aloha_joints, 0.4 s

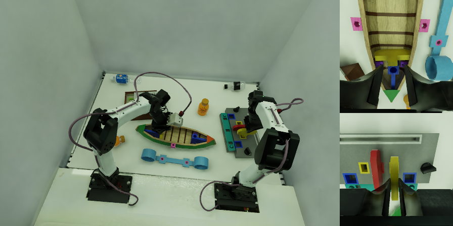R joints -8 93 74 -65 24 76, 296 -384 121, 3 -42 -91, -100 -9 1, 14. L joints -35 100 78 -57 21 58, 270 81 103, -6 -40 -91, -100 8 2, 43. Camera -195 21 944, 56 2 -83, 7 -100 2
[-0.603, 1.750, 1.362, -0.987, 0.364, 1.015, 0.49, -0.138, 1.628, 1.293, -1.140, 0.423, 1.326, 0.16]

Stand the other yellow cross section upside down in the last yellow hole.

[-0.621, 1.776, 1.298, -0.875, 0.352, 0.986, 0.49, -0.146, 1.636, 1.278, -1.113, 0.417, 1.323, 0.00]
